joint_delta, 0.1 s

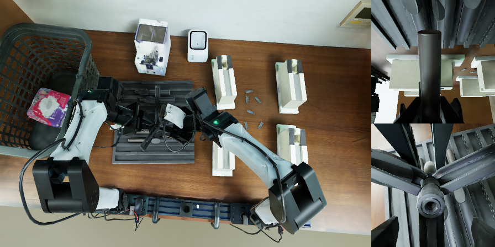R joints 38 97 65 -23 -34 -28, 267 92 154, 3 75 -67, 99 -13 -11, 63. L joints 4 91 65 -66 44 -87, 268 149 153, 1 -70 -71, 100 2 -1, 15. Camera 51 20 897, 30 2 -95, 7 -100 1

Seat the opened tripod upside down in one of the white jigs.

R503509501505488493499 L500500500500500500485
